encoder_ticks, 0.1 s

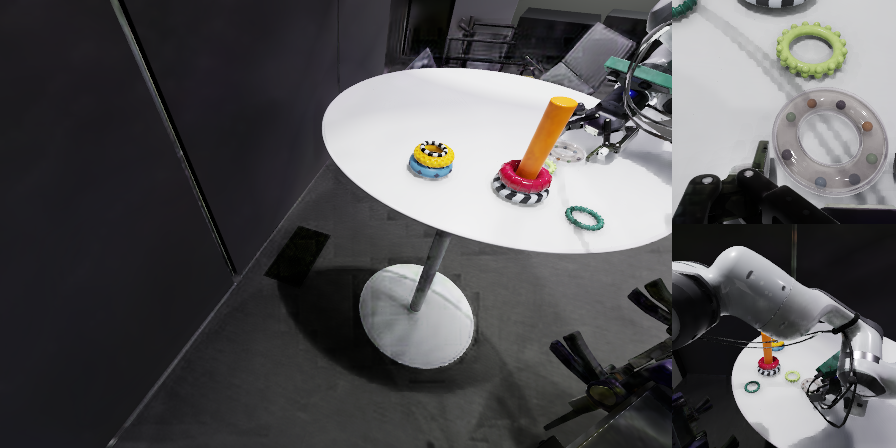R joints -35 61 -2 -69 40 94 38, 592 -232 13, 1 77 -64, 100 0 1, 88. Camera 272 544 403, 63 -30 -72, -43 -90 0
1649,2740,2030,1263,2504,3118,2482,88

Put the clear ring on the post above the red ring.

1649,2740,2030,1263,2504,3118,2482,84
